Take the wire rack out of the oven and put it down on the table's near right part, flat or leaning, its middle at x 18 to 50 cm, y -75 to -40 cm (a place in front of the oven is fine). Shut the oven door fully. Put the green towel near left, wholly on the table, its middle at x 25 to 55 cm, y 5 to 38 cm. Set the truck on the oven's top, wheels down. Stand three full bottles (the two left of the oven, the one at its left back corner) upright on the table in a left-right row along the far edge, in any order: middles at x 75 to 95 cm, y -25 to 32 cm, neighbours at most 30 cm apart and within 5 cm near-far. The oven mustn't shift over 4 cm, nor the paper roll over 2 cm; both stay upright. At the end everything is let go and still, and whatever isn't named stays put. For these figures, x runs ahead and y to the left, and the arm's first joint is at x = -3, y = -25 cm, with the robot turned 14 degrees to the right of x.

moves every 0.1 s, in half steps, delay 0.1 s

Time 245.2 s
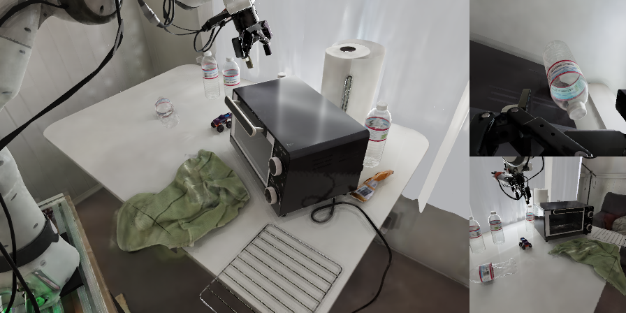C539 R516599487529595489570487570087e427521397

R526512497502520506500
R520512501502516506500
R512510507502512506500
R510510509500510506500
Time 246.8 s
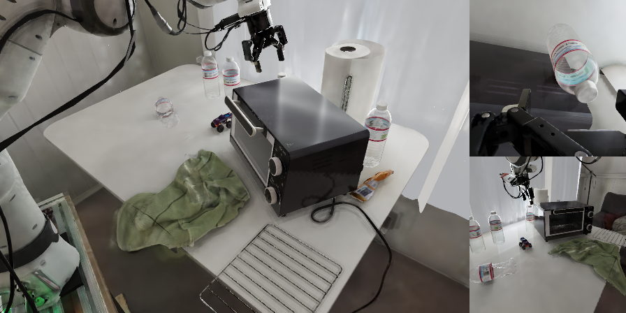C539 R523602481523596485582489555087e432527398

R507486516
R506480510
R506482506
R502488502
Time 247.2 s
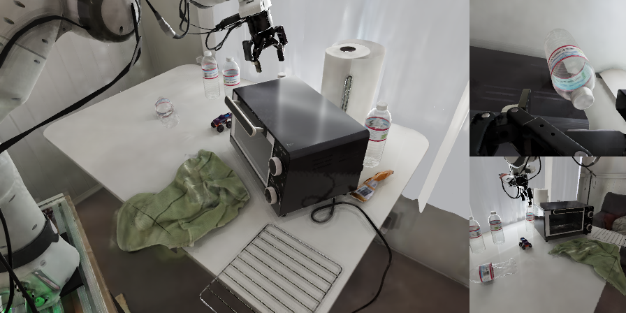C539 R524602483523596487583488555087e433530399

hold
R498504498
R498504498
R498504498
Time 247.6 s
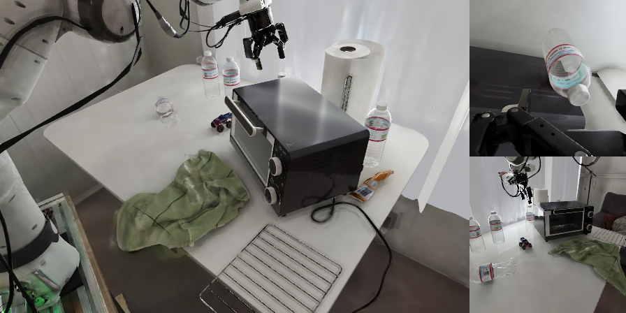C539 R524601483523597487583488555087e433530399

hold
hold
hold
hold
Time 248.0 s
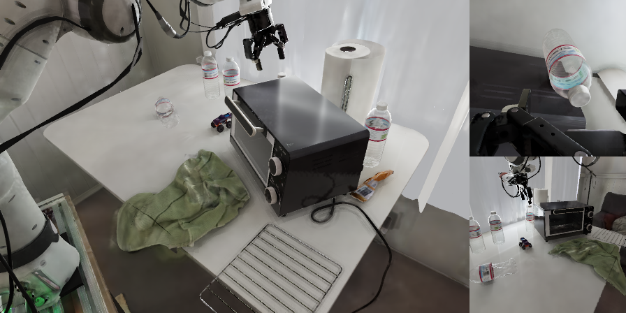C539 R524601483523597487583488555087e433530399

R504500498500504496495
R510502498502510492495
R518518495503516490500
R526536495505518488500
